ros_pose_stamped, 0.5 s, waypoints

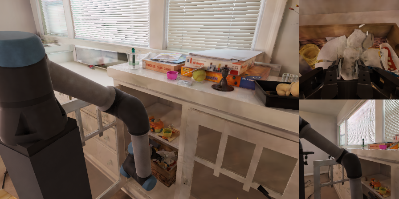R 635 -93 -559, 69 -25 -68, -34 -94 0, 29. Camera -224 -439 271, 82 40 -41, 44 -90 0
pose: {position: {x: 0.6348, y: -0.0931, z: -0.5588}, orientation: {x: 0.904, y: -0.158, z: 0.392, w: 0.070}}
gripper: {position: 0.0290}

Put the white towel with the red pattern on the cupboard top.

pose: {position: {x: 0.6313, y: -0.0923, z: -0.4763}, orientation: {x: 0.900, y: -0.158, z: 0.401, w: 0.070}}
gripper: {position: 0.0000}
